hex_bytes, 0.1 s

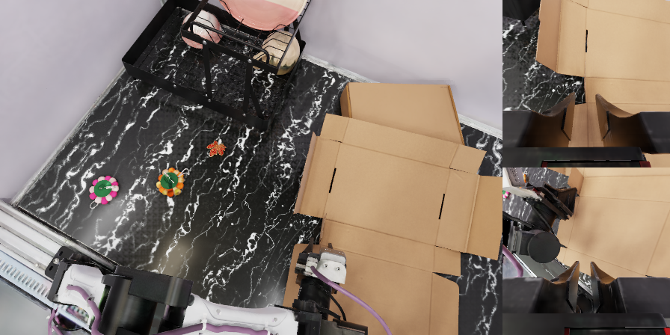R 259 588 -109, -34 57 74, 89 44 7, 18. L 140 687 85, 26 21 94, 97 -9 -24, 33. Camera 750, -1 94 35, 100 1 0

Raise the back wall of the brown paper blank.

800800800800800800C9C806804829800800800A09
